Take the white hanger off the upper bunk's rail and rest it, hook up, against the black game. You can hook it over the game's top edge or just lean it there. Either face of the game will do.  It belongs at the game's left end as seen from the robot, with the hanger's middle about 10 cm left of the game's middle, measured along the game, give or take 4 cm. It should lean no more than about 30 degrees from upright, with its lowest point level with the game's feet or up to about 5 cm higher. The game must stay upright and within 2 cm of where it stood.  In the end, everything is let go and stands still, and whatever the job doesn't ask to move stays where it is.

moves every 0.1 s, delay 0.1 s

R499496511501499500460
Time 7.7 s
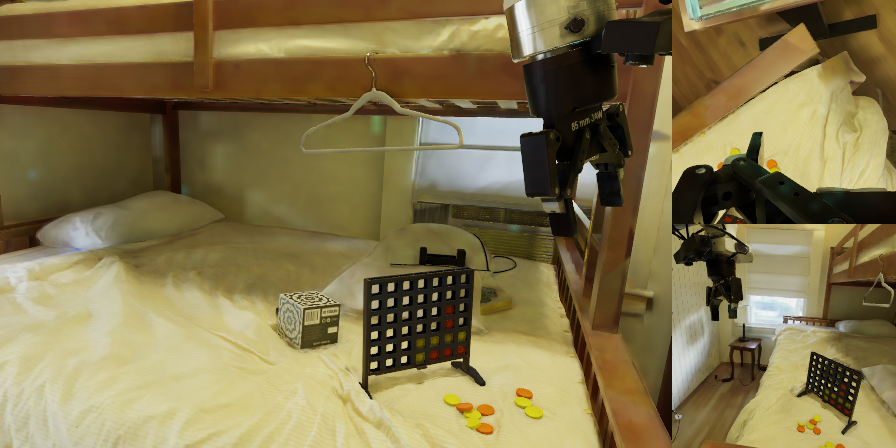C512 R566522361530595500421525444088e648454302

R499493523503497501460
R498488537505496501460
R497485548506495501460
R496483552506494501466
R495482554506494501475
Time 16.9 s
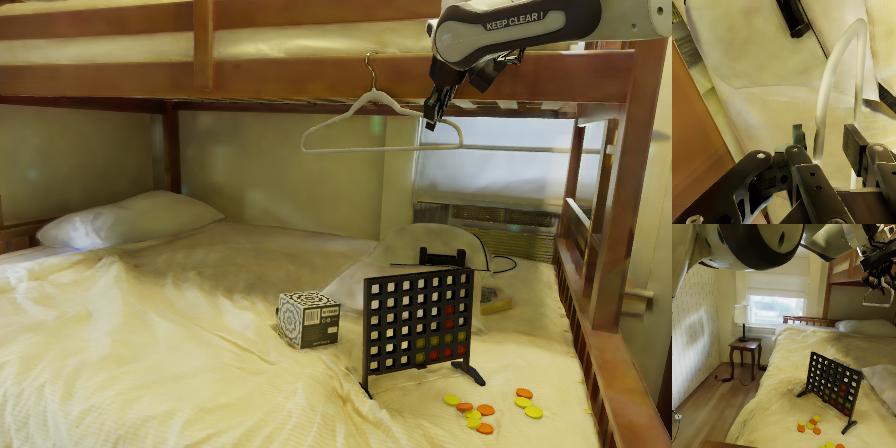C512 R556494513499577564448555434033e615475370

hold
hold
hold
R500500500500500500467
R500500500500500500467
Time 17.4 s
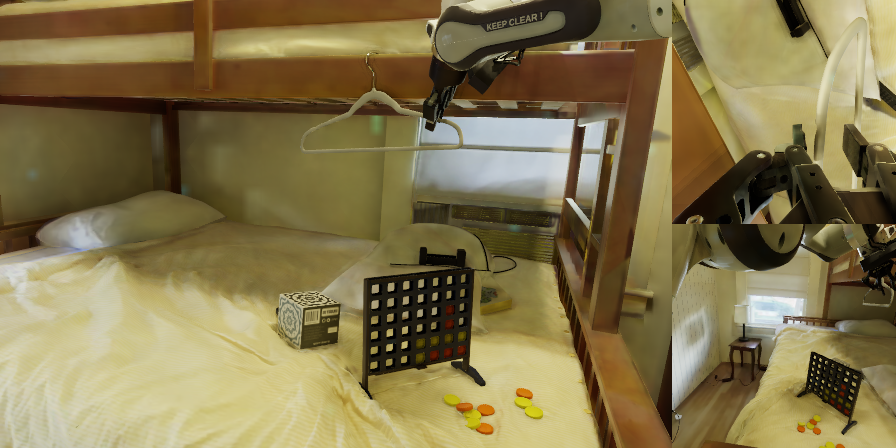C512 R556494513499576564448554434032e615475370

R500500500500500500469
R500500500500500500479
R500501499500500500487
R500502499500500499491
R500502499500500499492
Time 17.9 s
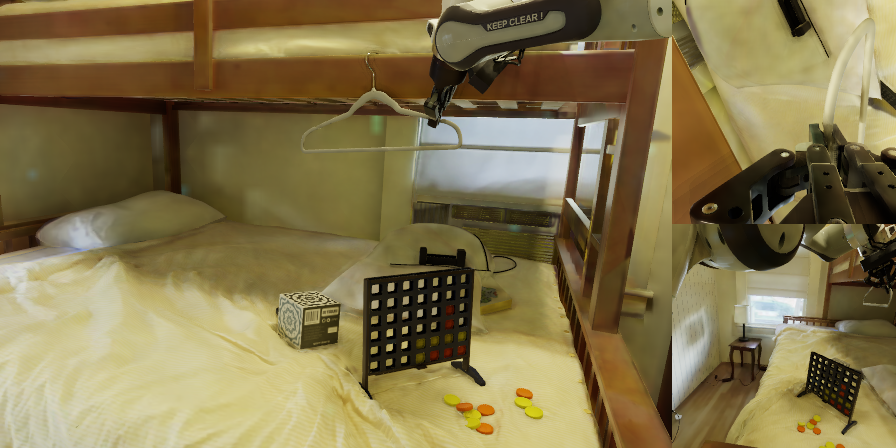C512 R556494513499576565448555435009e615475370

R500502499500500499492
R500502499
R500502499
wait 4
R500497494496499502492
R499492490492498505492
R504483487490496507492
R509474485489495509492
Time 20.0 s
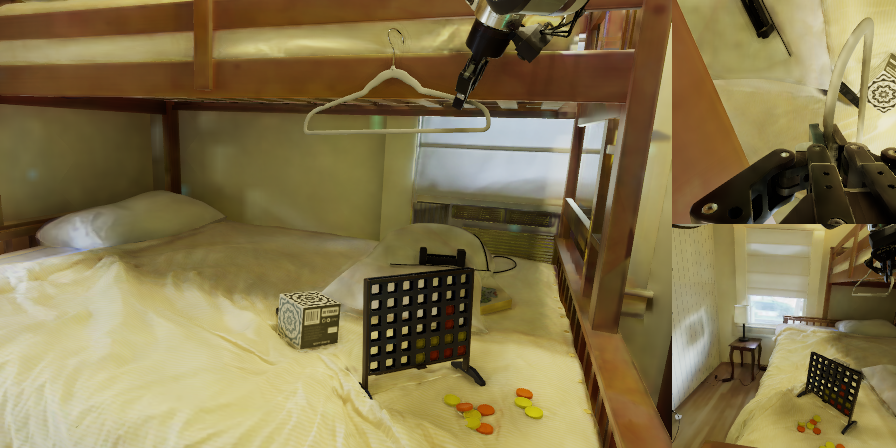C512 R565485497482582554452540422008e626462357

R508527452499488504492
R508531455500488504492
R506533459500488504492
R505533461501488504492
R504532462501487504492
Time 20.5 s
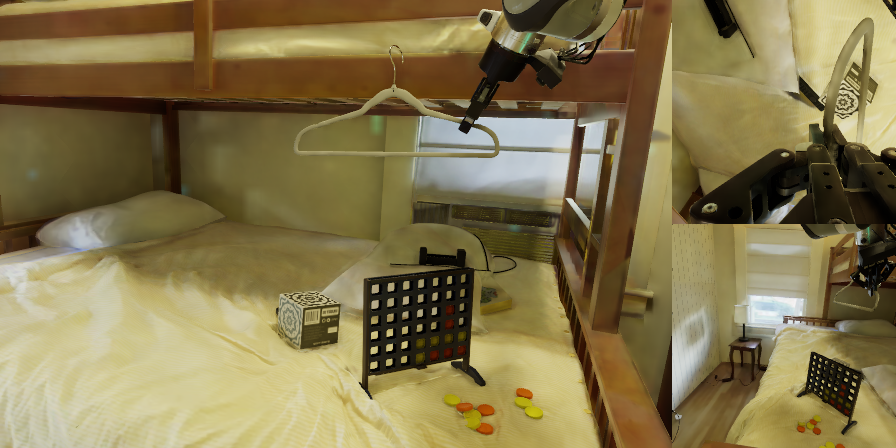C512 R565498483473583548462537415008e631456343

R504530464501488504492
R504529465501488504492
R504528466501488505492
R504527468502488505492
R504527469502488505492
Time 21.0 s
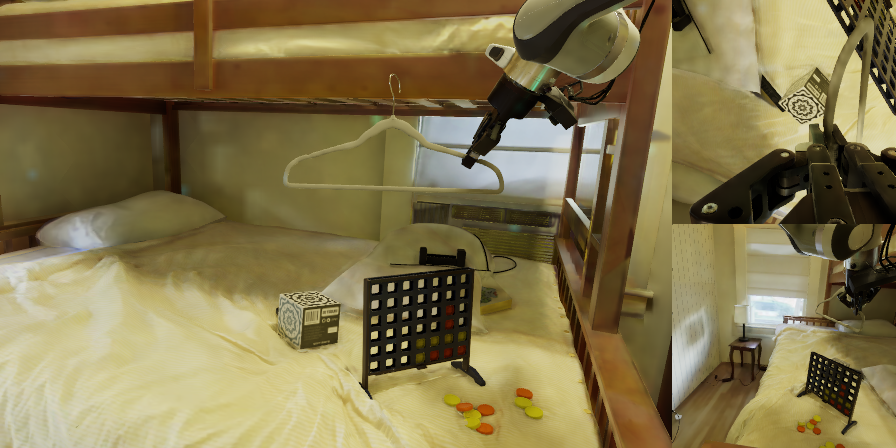C512 R565515472464584542474534410008e633453335

R503527470502489505492
R502526471502489505492
R501526473503489505492
R501527475503490505492
R500527478503491505492
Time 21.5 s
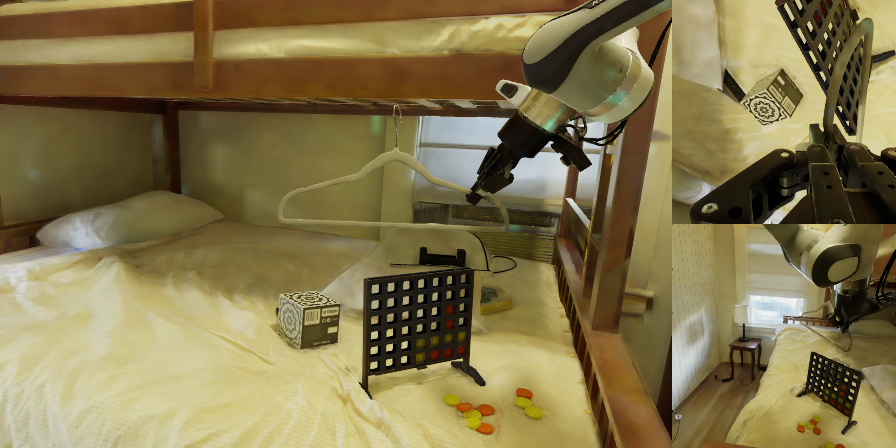C512 R566531461456583535486532406008e634453330

R500528481503492505492
R500529484503492504492
R499528487503493504492
R499530491503494504492
R497533495503495504492
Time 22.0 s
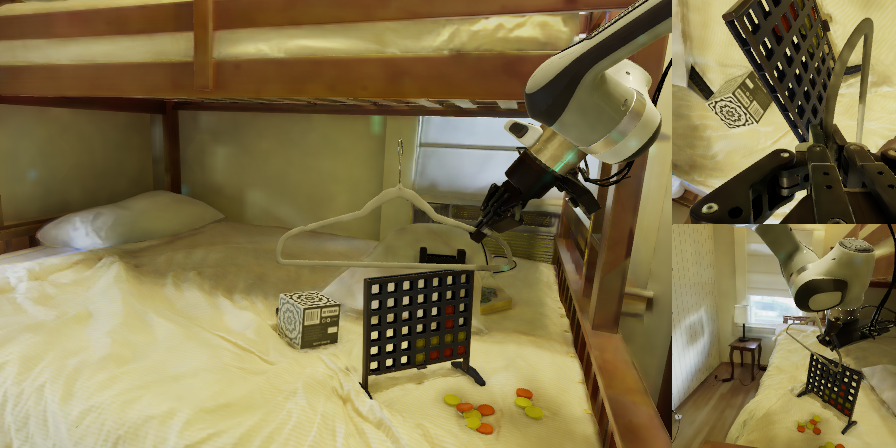C512 R566547452451582529495531405008e634453331

R497534498503495504492
R497536502503496504492
R497536505503497503492
R497535507503498503492
R496536509503498503492
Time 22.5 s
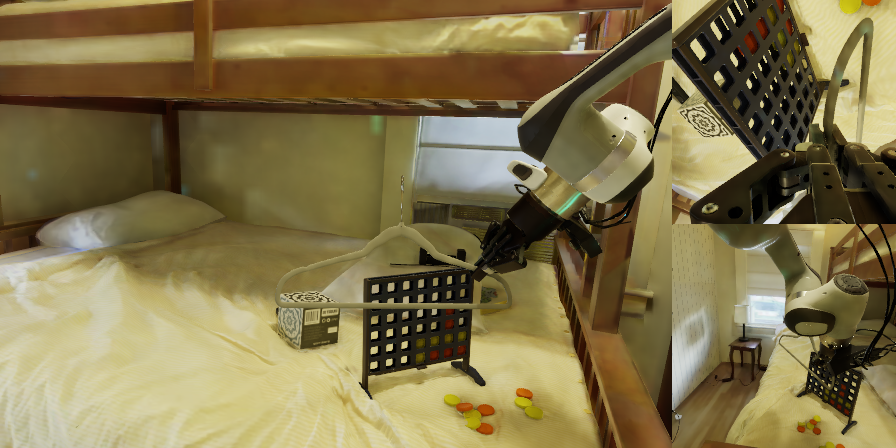C512 R567565448448582526500531405008e632454336

R495537511503499503492
R495536512503499502492
R495534514503499502492
R493529515503500503492
R492523517504500503492
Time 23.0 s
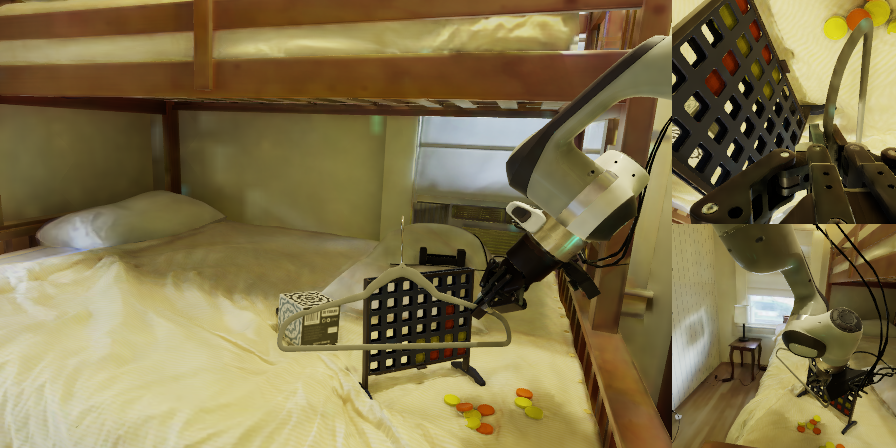C512 R568582446448582524502530405008e628457345

R491517518504500503492
R490511518504500503492
R490506518504501503492
R490503518504501503492
R491501518504501503492
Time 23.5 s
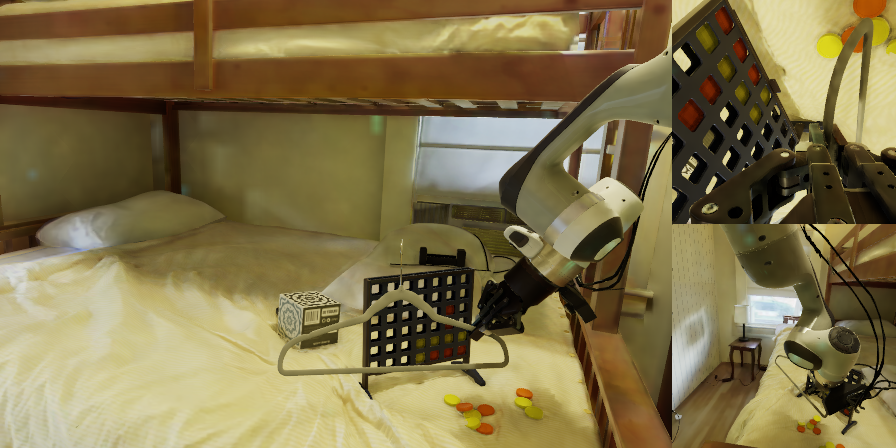C512 R568592446448582524503530405008e625460352

R491500517504501503492
R492500517504501503492
R492500517504501503492
R492499517504501503492
R493496517504501503492
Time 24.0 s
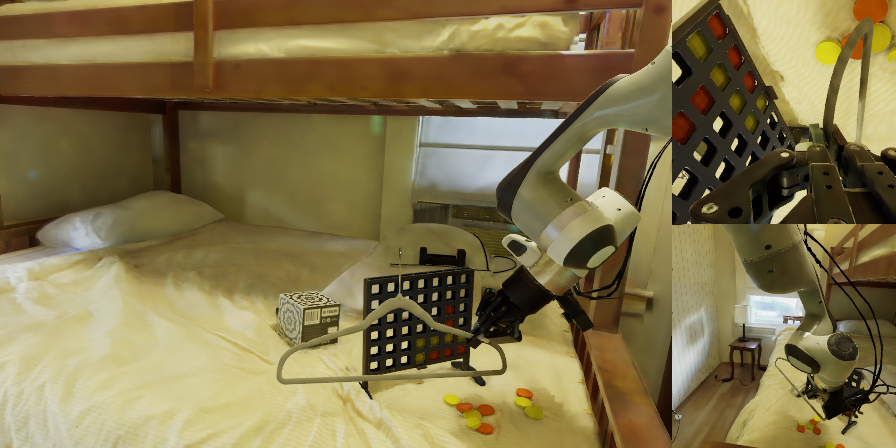C512 R567596446447582524503530405008e624462355

R493493517504501503492
R493491517503501503492
R493489517503501503492
R493489517503501503492
R494491514503501502492
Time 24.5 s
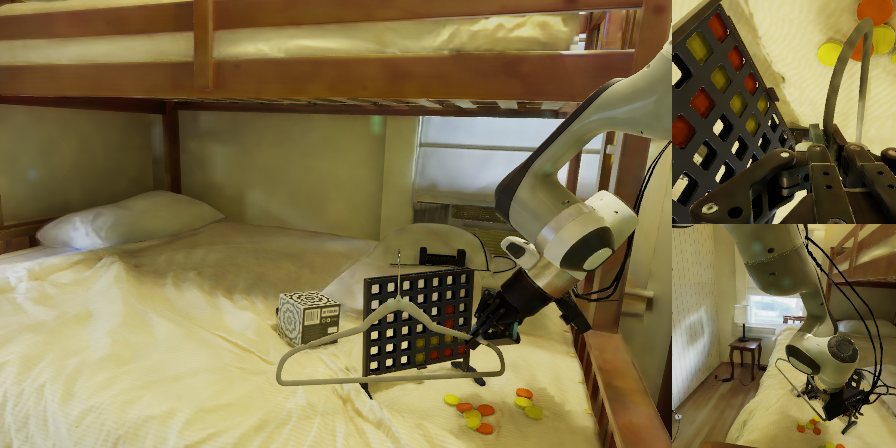C512 R567596447447581525503531405008e623463356

R496495509
R498499504
hold
hold
hold
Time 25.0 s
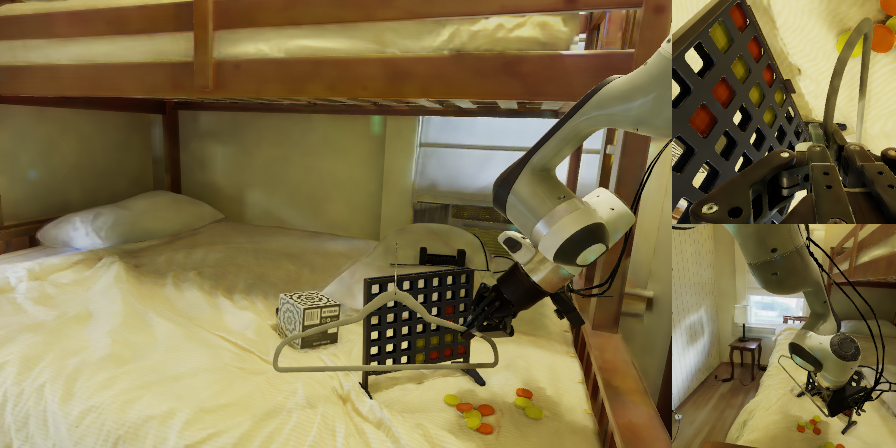C512 R565594450446580527502533406008e623463357

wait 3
R497504508500499501492
R493508516
R490514526499498502492
R487519532498498502492
R488524532497497502492
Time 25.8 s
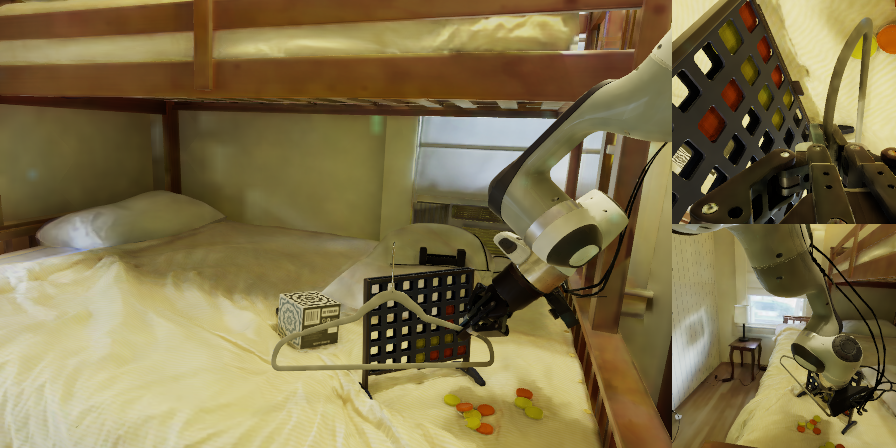C512 R564595454445579527501533406008e622465360

R489527529497496502492
R493522520497497501492
R496522512497498501492
R498521506498498500492
R498516502
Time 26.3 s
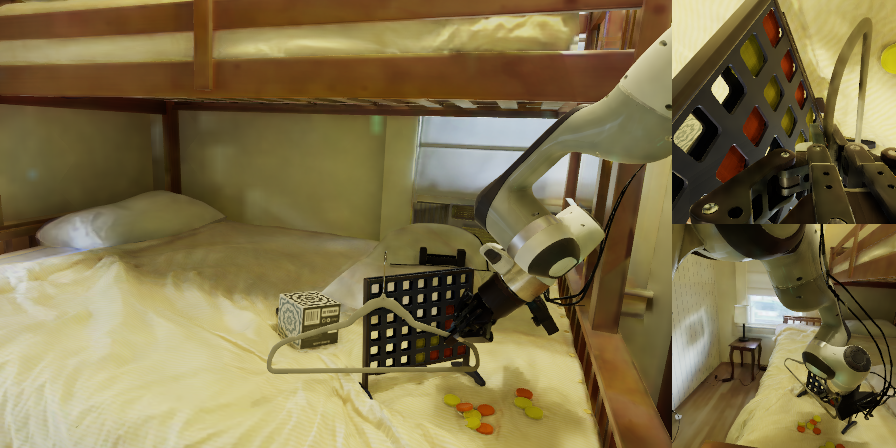C512 R561603462444579525502532405008e619472369

R499515500
R500513500
R500511499
R500509500
R500508499
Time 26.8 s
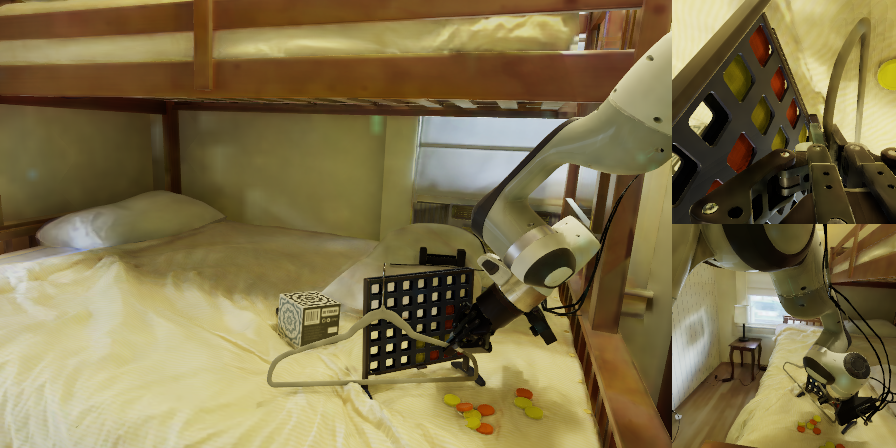C512 R561609462444579524504531405008e618475372

R500508499
R500509498
R500508498
R499506499
R499504499
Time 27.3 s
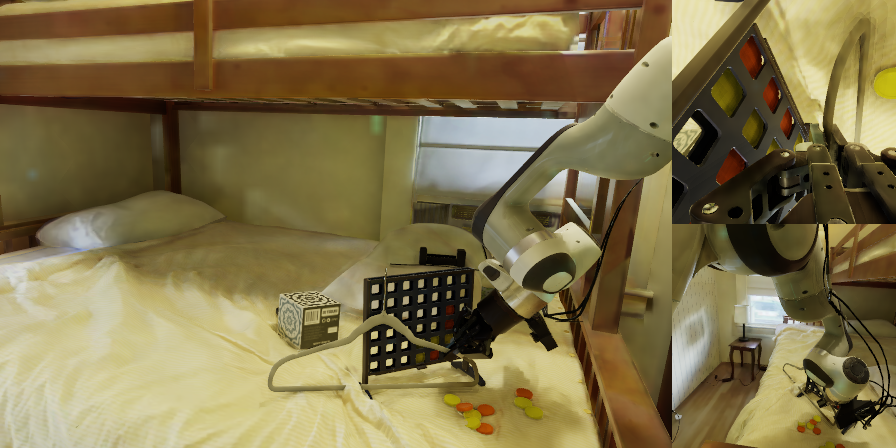C512 R562611461444579524503531405008e618476373

R499503499
R499503499
R499503499
R499502499
R499502499
hold
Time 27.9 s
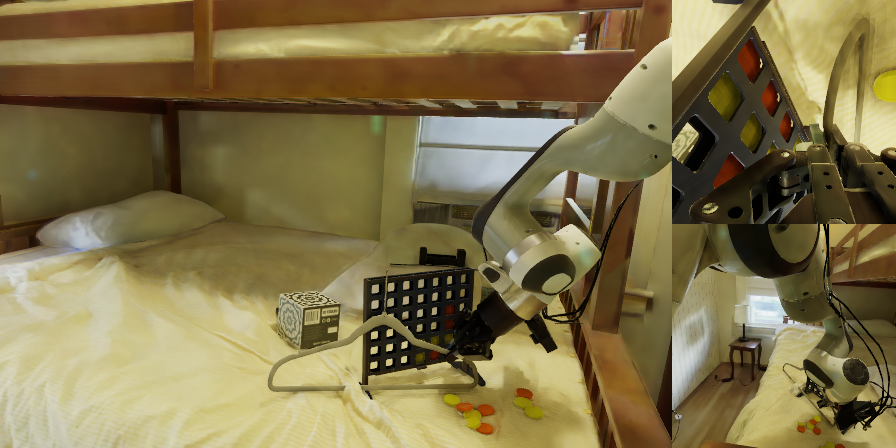C512 R562612461444579524503531405008e618477373

hold
hold
hold
hold
hold
R500499500500500501527
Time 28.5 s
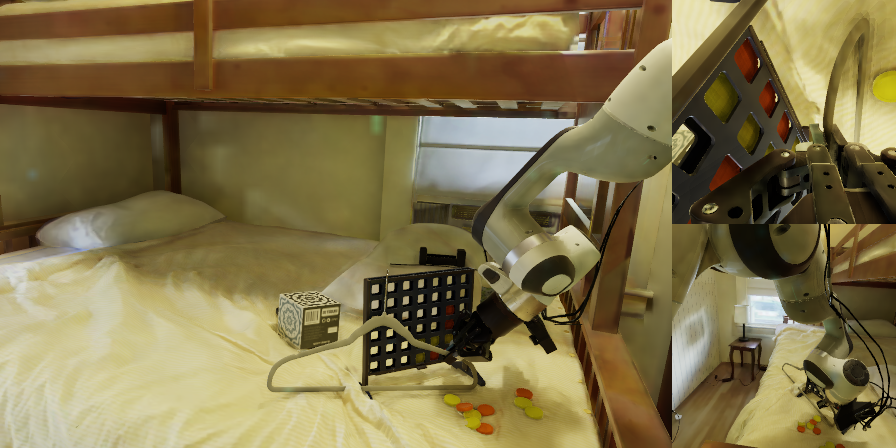C512 R561612461444579523504531405008e618477374

R500499500500500501527
R500499500500500501527
R500499500500500500517
R500499500500500500509
hold
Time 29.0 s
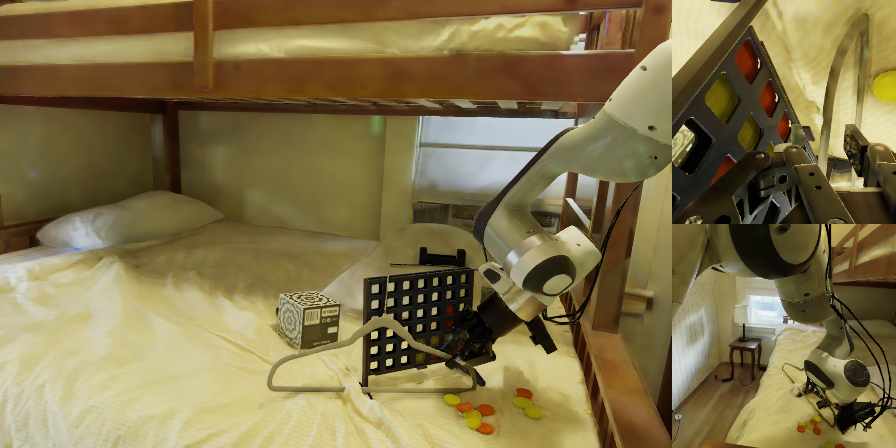C512 R561612461443579523504531405035e618477374

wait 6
R504494497
R509488495
R517475491
R525464485
R532452479
R537444474
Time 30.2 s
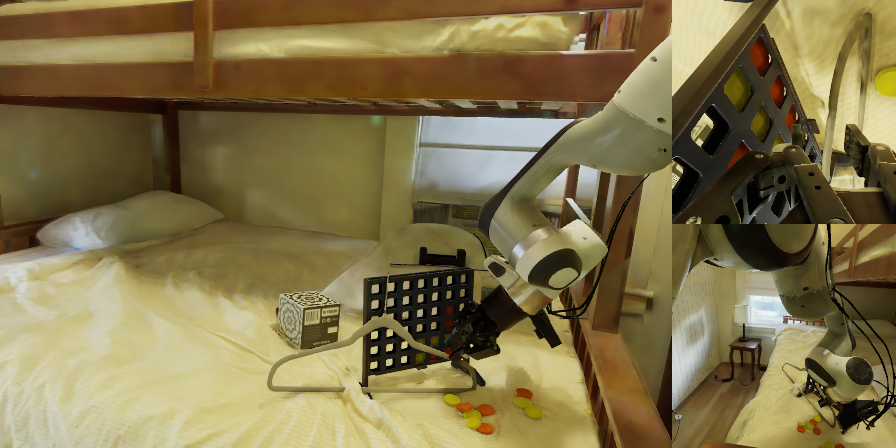C512 R564607462443578525504532405035e620474371

R534448473
R530455472
R521471476497500499500
R514485480497500499500
R509495484497500499500
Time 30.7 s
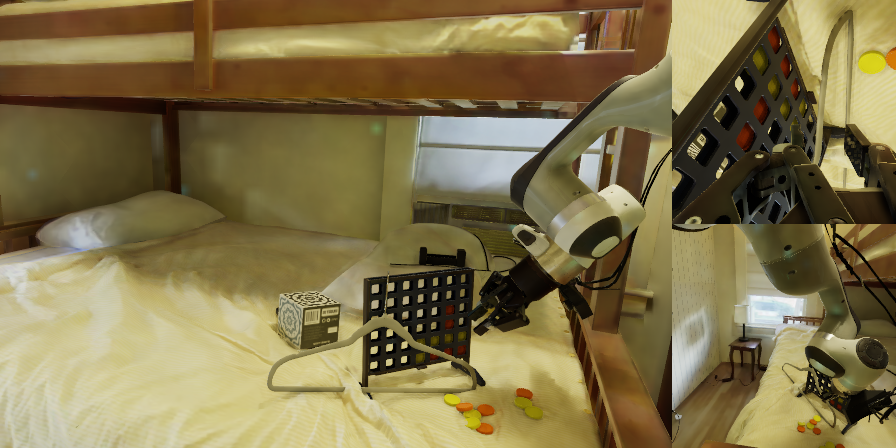C512 R573591457442577525504533406035e626463359

R507500488497500498500
R506501490497500498500
R505500492497500499500
R504499494
R503498496
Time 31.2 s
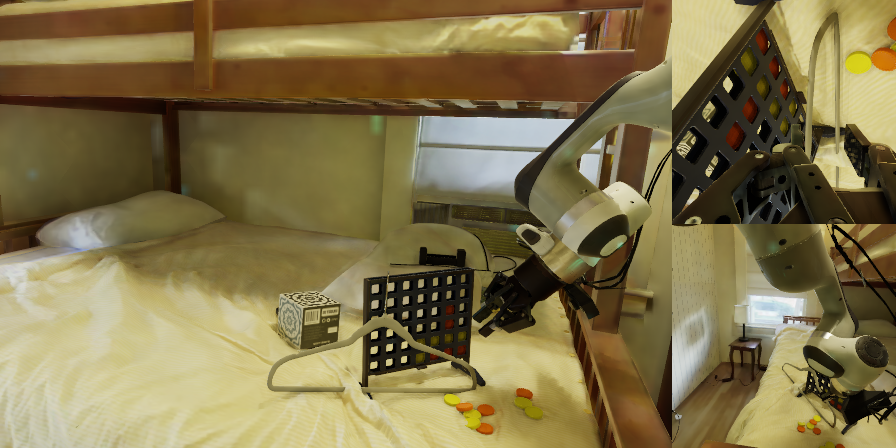C512 R574591455443578523504531405035e627462357

R502498498
R500498499
hold
hold
hold
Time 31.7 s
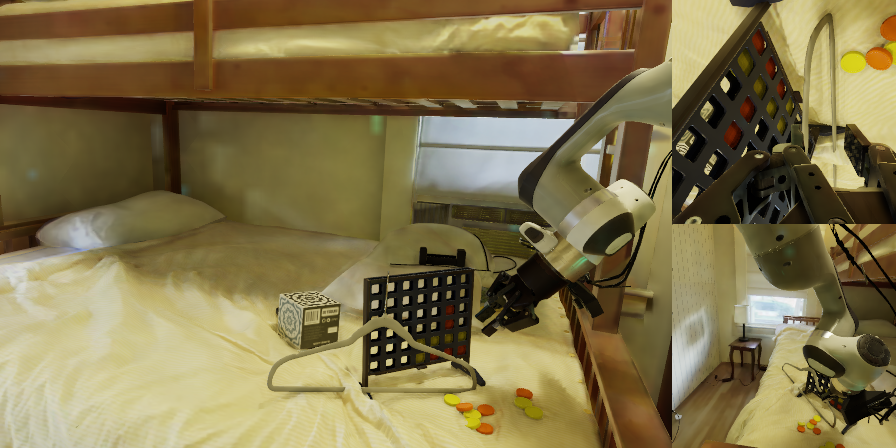C512 R575590454443579523504530405035e628462356

hold
hold
hold
hold
hold
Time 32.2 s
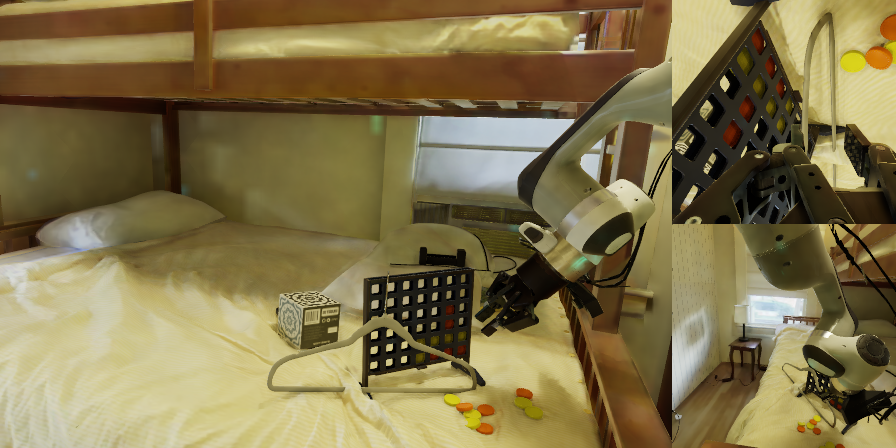C512 R575590454443579523504530405035e628461356

hold
hold
hold
hold
hold
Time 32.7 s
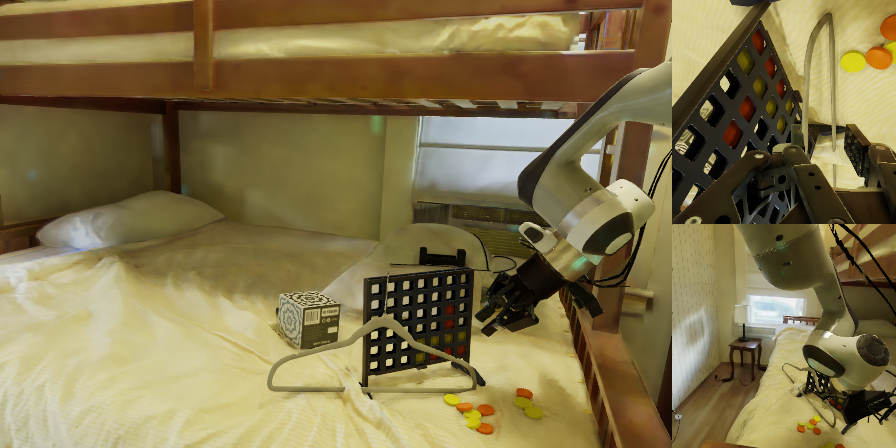C512 R575590454443579523504530405035e628461356

hold
hold
hold
hold
hold
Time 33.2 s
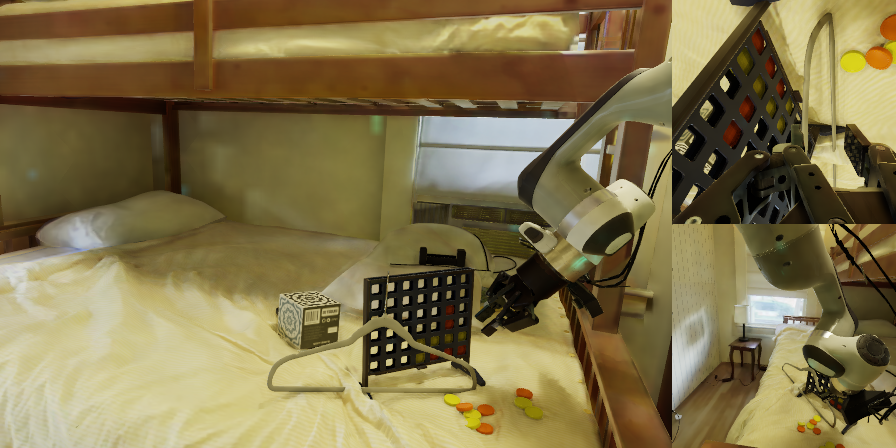C512 R575590454443579523504530405035e628461356

done
